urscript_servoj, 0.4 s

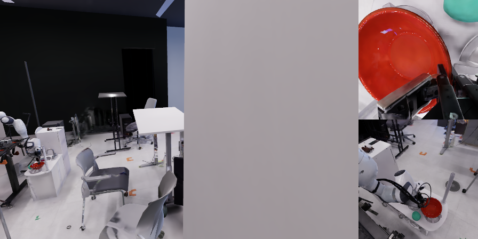R joints 18 86 -21 -81 -7 166 9, 620 -61 63, 10 -37 -92, -23 89 -38, 8. Camera 1980 -2633 1281, 22 94 -26, 97 -23 0
servoj([0.3163, 1.4942, -0.3639, -1.4122, -0.1298, 2.8976, 0.1516])
rq_move(233)

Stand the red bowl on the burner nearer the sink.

servoj([0.4063, 1.3799, -0.3618, -1.5491, -0.1529, 2.8934, 0.2224])
rq_move(255)
